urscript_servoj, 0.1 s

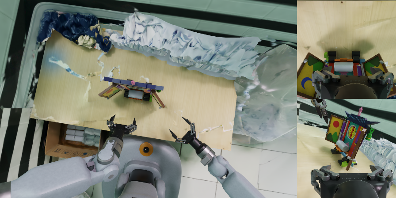R joints -147 -13 62 115 40 29 7, 414 -137 141, 58 77 -28, 81 -49 33, 101. L joints 105 56 -65 -137 18 12 48, 413 138 195, 55 0 -84, 2 100 1, 101. Camera 473 15 987, 6 2 -100, 15 -99 -1
servoj([-2.5658, -0.2211, 1.0768, 2.0152, 0.6897, 0.5022, 0.1264]) # right
rq_move(2) # right
servoj([1.8357, 0.9780, -1.1340, -2.3902, 0.3060, 0.2019, 0.8450]) # left
rq_move(3) # left

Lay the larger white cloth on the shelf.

halt
